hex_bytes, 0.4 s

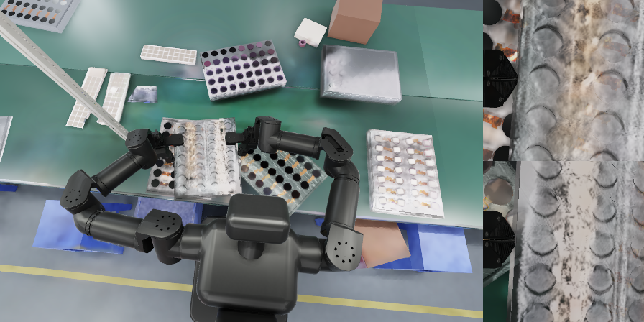R 7 1132 410, -26 96 -5, -15 2 99, 0. L -339 1124 373, 3 100 1, 17 1 -99, 0. Camera 1177, 1 95 31, 100 -1 0

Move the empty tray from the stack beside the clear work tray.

4267FA6E58635A4614FFFC3AA6E84B862A5460FFFF
